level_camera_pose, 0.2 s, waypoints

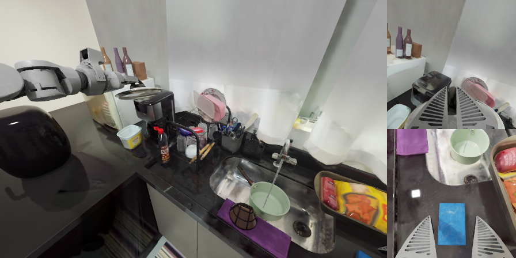R 619 659 188, -21 95 22, 73 0 69, 99. L -258 188 674, 29 27 92, 94 -27 -21, 16. Base. Camera 894, 0 54 84, 100 1 0
R655665297479595522573500569099 L435547419529527592594473479016 B500500500

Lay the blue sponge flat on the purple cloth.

R655667296479595522573500568100 L435547419528527592594473479000
